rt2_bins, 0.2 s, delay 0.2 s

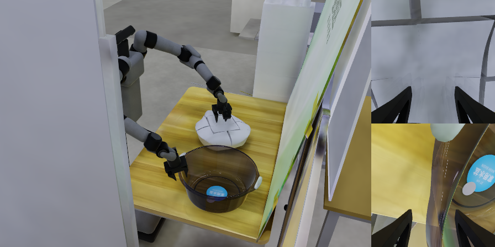R 456 -396 133, 24 15 -96, 83 48 28, 49. L 506 122 135, 0 0 -100, -85 -53 0, 50. Camera 889 -1511 1250, -28 77 -56, 94 34 0

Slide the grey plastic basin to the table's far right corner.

0 123 124 147 126 128 129 113 127 128 147 128 129 128 113
